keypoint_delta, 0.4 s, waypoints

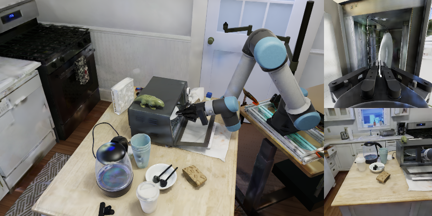R 90 829 1104, -87 41 28, -39 -91 14, 4. Camera 951, 0 58 81, 100 0 0

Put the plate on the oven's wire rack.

R488508504498496501502504499
